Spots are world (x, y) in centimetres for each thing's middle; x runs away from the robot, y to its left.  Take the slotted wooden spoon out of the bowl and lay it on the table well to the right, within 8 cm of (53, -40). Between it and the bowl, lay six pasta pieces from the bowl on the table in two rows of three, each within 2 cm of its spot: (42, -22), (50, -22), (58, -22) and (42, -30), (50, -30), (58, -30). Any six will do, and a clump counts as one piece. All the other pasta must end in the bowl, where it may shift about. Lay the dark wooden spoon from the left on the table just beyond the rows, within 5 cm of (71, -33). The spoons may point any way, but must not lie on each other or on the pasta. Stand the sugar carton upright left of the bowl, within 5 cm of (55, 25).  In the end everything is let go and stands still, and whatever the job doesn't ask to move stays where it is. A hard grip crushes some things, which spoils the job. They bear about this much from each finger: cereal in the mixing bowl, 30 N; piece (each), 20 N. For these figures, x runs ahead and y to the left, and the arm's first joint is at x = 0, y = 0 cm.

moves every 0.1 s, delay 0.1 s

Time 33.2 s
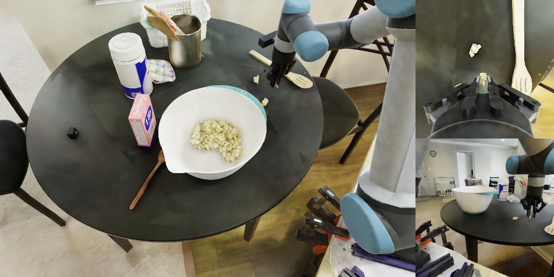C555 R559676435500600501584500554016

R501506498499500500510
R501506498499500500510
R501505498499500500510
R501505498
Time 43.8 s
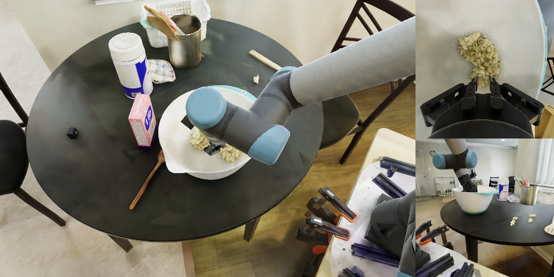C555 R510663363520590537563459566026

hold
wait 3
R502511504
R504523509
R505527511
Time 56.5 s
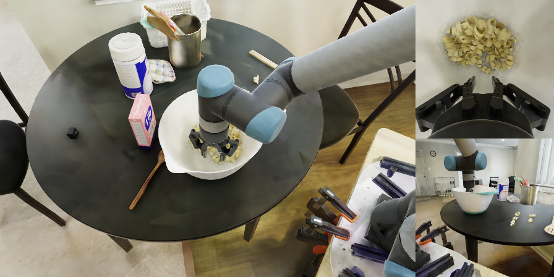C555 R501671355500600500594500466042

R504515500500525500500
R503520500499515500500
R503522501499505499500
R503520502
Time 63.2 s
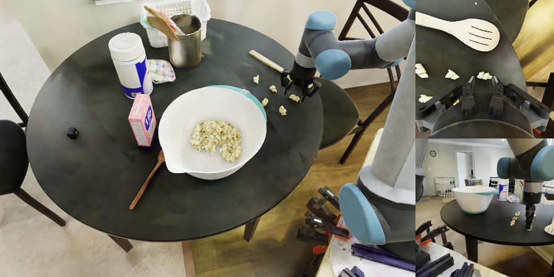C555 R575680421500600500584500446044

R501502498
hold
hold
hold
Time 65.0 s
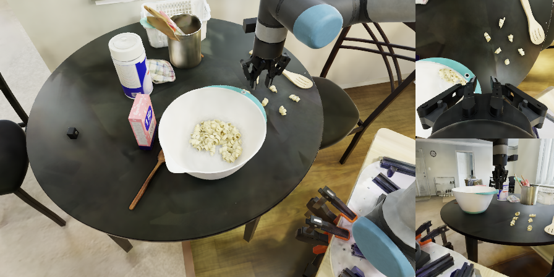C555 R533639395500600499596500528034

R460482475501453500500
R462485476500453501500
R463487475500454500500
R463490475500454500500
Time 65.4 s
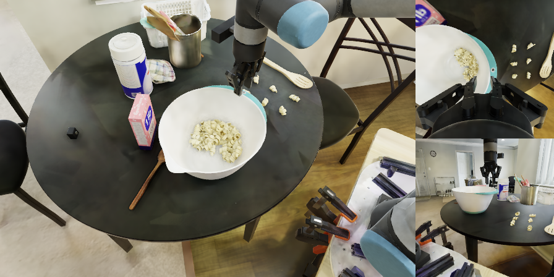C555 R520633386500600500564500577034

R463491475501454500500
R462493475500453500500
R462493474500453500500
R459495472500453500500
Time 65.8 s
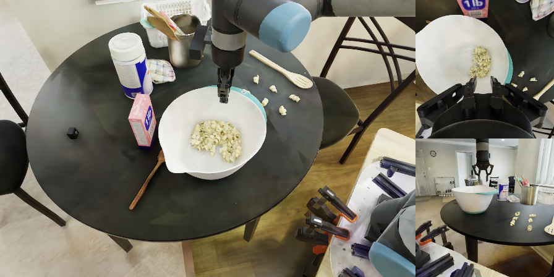C555 R506630377500600500511500599034

R458496471500454500500
R453498468500454500500
R450498466500454500500
R443503459500455500500
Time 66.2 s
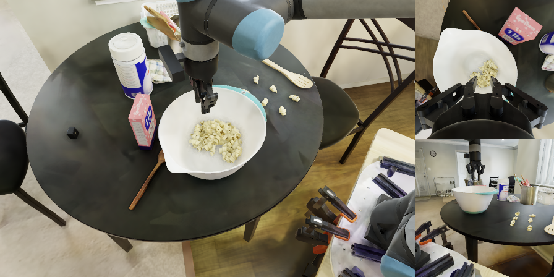C555 R491629366500600500455500589034

R439506456500457500500
R436515452500465500500
R437520453500472500500
R442534455500482500500
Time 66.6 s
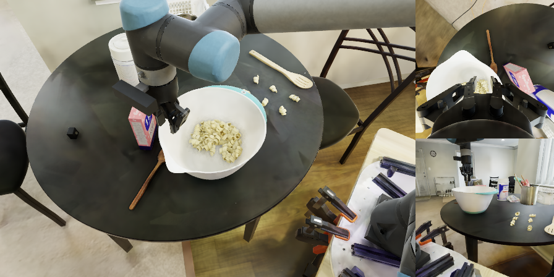C555 R469633351500600500417500556034

R448543458500486500500
R461559465500493500500
R470566471500497501500
R484564485
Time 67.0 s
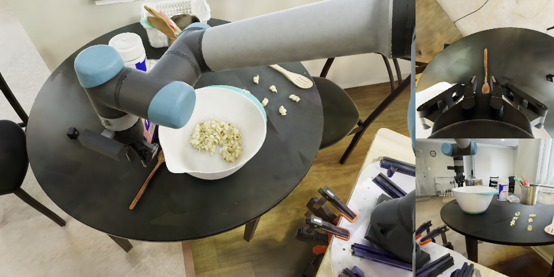C555 R452650337500600500410500543034

R493556494
R499532499
R500514499
hold
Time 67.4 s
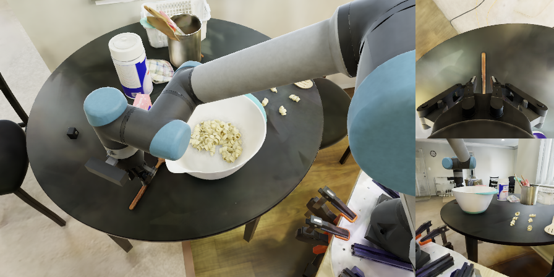C555 R449667335499600500410499543034

hold
R503510505
R506520512500499499500
R507528515
R505529512
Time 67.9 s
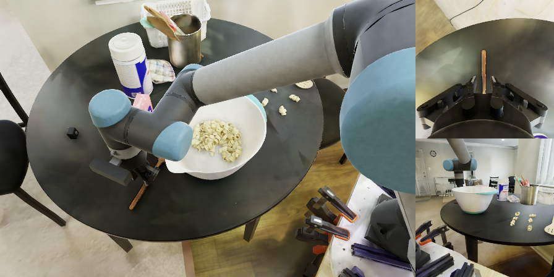C555 R450671337500600500410500543034

R503526506
R502523503
R501513501
R501507501
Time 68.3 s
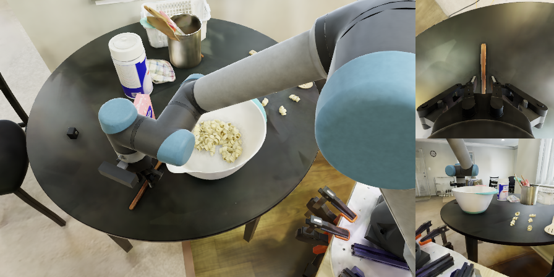C555 R451680340500600500409500542034

hold
hold
R501501500500499500466
R501501500500499500466
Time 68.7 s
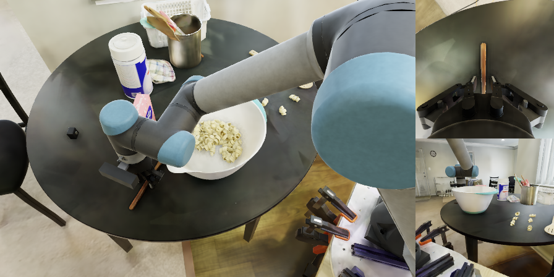C555 R451680340500600500409500542034

R500501500500500500467
R500500500500500500482
R500500500500500500490
R500500500500500500490
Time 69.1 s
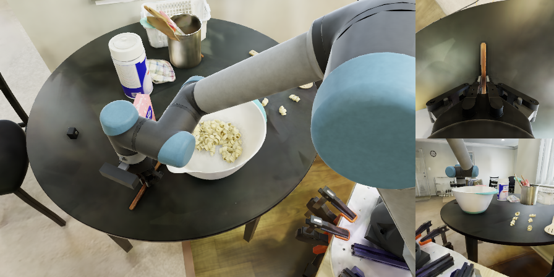C555 R451681340500600500409500542010

R500500500500500500490
hold
R498487496
R496473491
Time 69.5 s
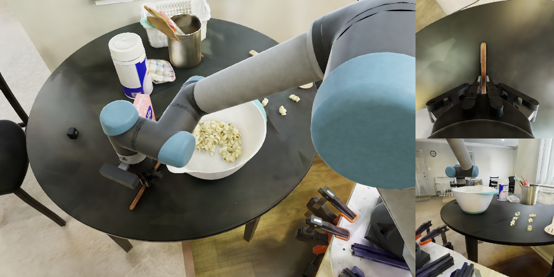C555 R452680340500600500409500542010

R493461486
R491459483
R493471488
R495484494
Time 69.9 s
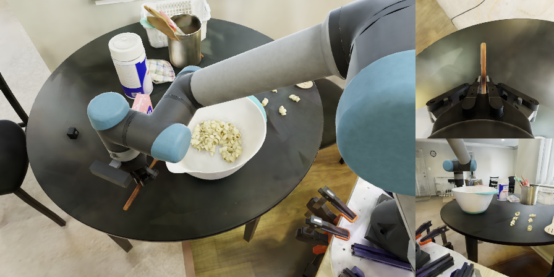C555 R450670335501600500409501542010

R497494500
R497494500
R498495500
R498495499
R498496500
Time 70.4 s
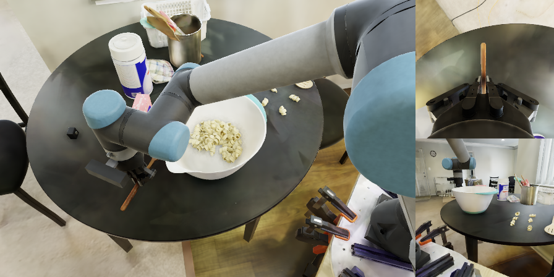C555 R449668334501600500409501542010

R499497500
R499498500
hold
hold
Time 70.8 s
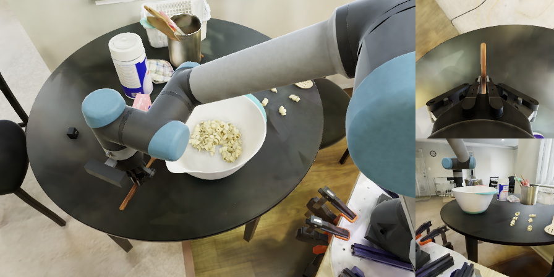C555 R449667334500600500409500542010

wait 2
R495484493
R489469487
R477448481
R470440479
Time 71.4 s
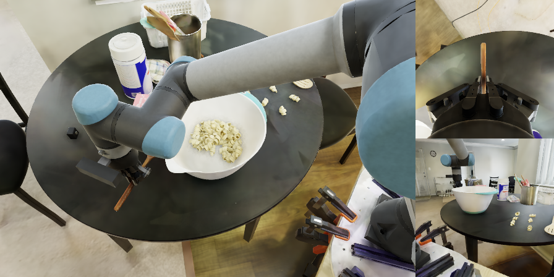C555 R446660331500600500409500542010

R472440493
R480446507
R495458536
R504465552
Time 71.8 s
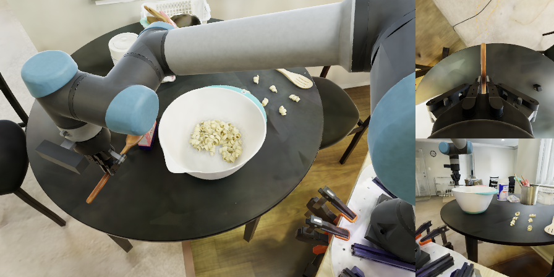C555 R438640330500600500409500541010

R516477570
R521484573
R527492576
R529497575500499500490
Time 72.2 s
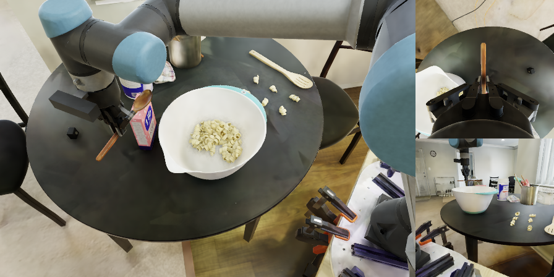C555 R443632354500600500409500542010

R532503574500497500490
R534506573500496500490
R537510571500496500490
R538513570500496500490
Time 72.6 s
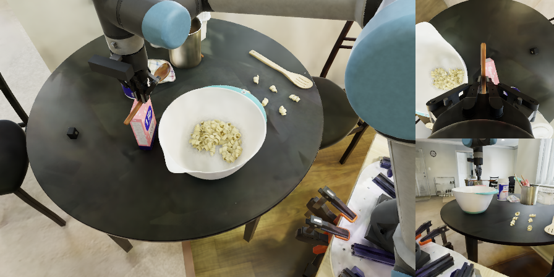C555 R455632380500600500408500538010

R541518568500496500490
R542521566499496500490
R544526564499496500490
R544529563499496499490
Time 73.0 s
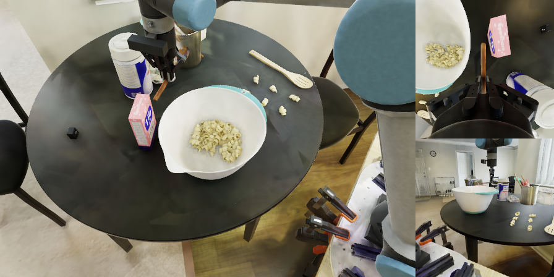C555 R469637404499600501406499534010

R546533561500497499490
R546535559
R547537557
R548538557499499499490
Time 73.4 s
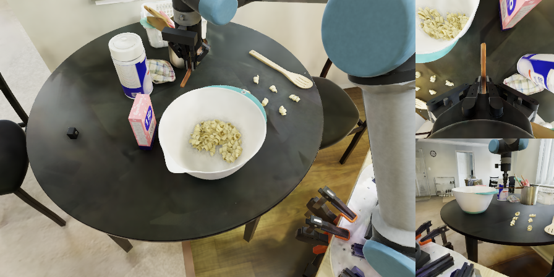C555 R486646426499600501405499530010

R549540555
R549541555
R548543553
R548544553
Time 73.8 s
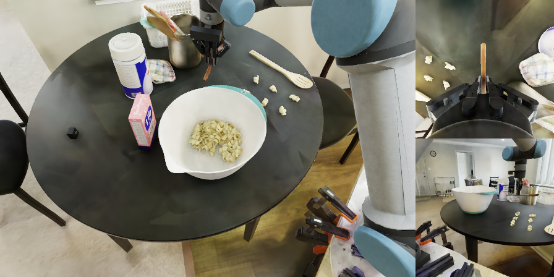C555 R503659446500600501404500530010

R544545547
R539546543
R525541526
R513535513
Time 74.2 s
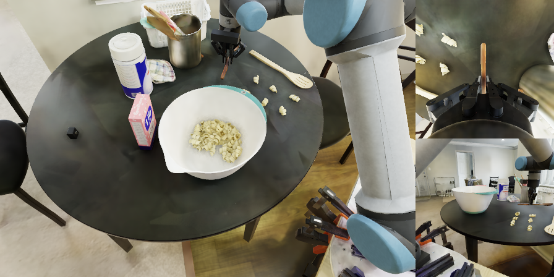C555 R518673462500600501404500530010

R504521502
R503514501
R502507500499500500530
R502507499499500500530
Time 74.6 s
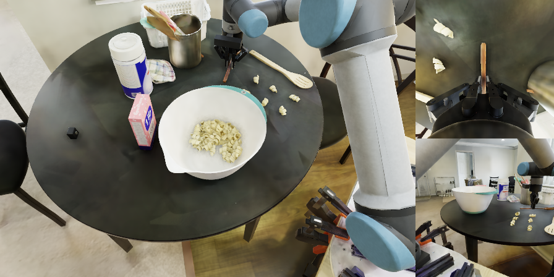C555 R519679464500600501404500530010

R502506499499500500530
R502506499499500500519
R501505500499500500508
R501503500
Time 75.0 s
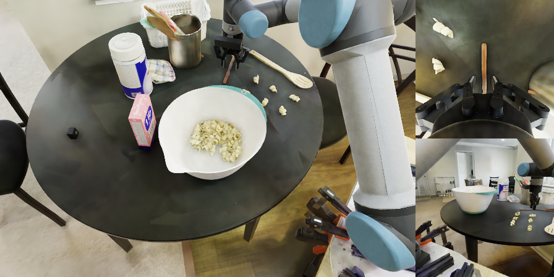C555 R520680464500600500404500530040

hold
hold
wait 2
R497485496
R493470492
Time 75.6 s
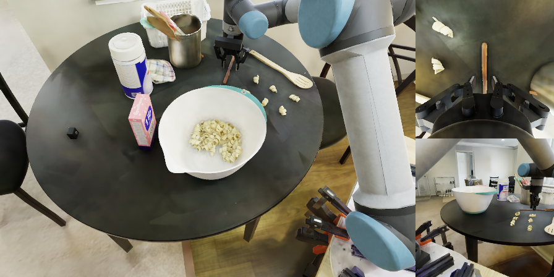C555 R520680464500600500404500530040

R479456477500499500525
R468452464501499500525
R458450453501498500524
R456450451501498500512
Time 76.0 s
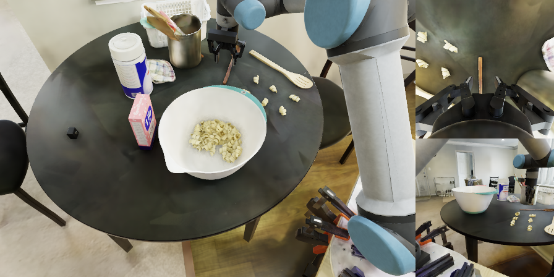C555 R512667455500600499404500529059

R454452449500496500500
R453453448501495500500
R452460445501494501500
R450466443501494501500
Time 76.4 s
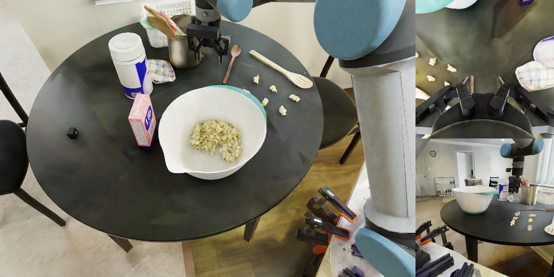C555 R496651437500600499403501524065

R450473440500494501500
R449475439500494500500
R449477439501495500500
R448476439501495500500
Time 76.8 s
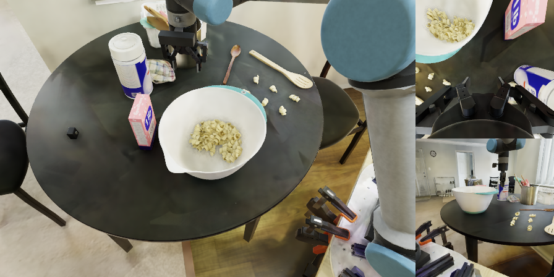C555 R478643416500600499401501516065

R449477438501497501500
R449477438501497501500
R452481441
R454484445
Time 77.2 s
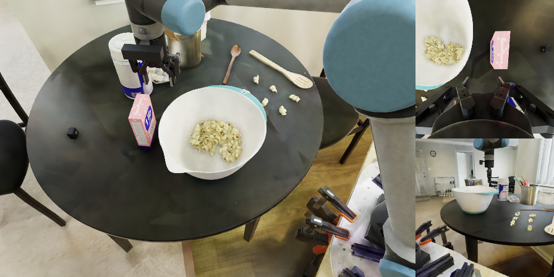C555 R460637394500600499401500512065

R467497460
R478507473
R491508489
R495503494
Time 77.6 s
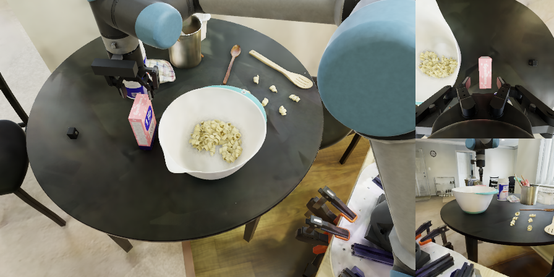C555 R449636381500600500401500512065

R499500498
hold
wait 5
R500512501
R500523503
